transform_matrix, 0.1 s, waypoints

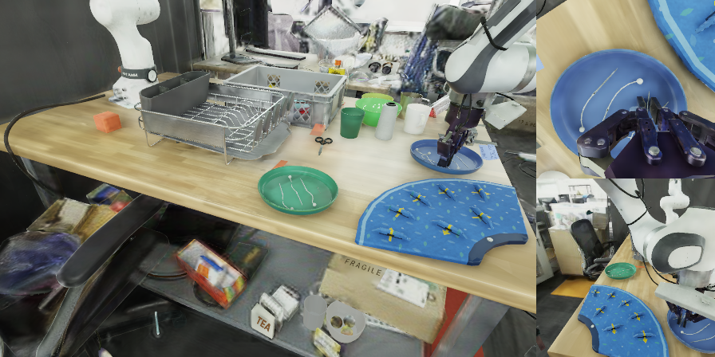R 605 -231 16, 0 -1 -100, -21 98 -1, 14. Camera 179 524 414, 75 -38 -54, -44 -90 2
matrix: -0.977 -0.213 -0.001 0.605 -0.213 0.977 -0.007 -0.231 0.002 -0.006 -1.000 0.016; gripper: 0.014

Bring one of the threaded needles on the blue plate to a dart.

matrix: -0.977 -0.214 -0.005 0.603 -0.214 0.977 -0.003 -0.230 0.006 -0.002 -1.000 0.014; gripper: 0.000
